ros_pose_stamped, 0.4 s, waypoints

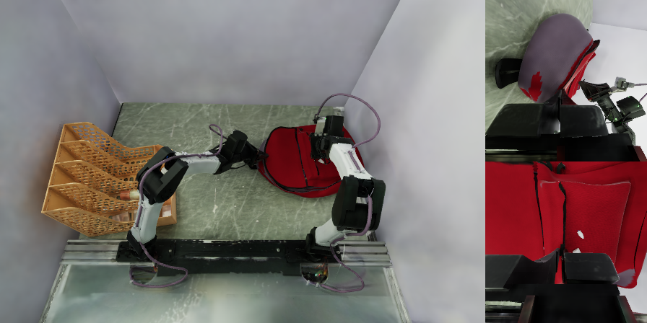R 372 -337 114, 58 3 -81, 8 -100 3, 9. L 374 -136 99, 54 -69 -49, 33 -36 87, 0. Camera -185 -18 960, 52 -2 -85, 0 -100 3
right_pose: {position: {x: 0.3723, y: -0.3371, z: 0.1140}, orientation: {x: -0.951, y: -0.044, z: -0.305, w: 0.001}}
right_gripper: {position: 0.0086}
left_pose: {position: {x: 0.3739, y: -0.1359, z: 0.0985}, orientation: {x: 0.809, y: 0.296, z: 0.159, w: 0.482}}
left_gripper: {position: 0.0000}

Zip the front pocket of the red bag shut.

right_pose: {position: {x: 0.3648, y: -0.3324, z: 0.1130}, orientation: {x: -0.951, y: -0.044, z: -0.306, w: 0.015}}
right_gripper: {position: 0.0000}
left_pose: {position: {x: 0.3724, y: -0.1320, z: 0.0691}, orientation: {x: 0.824, y: 0.302, z: 0.163, w: 0.450}}
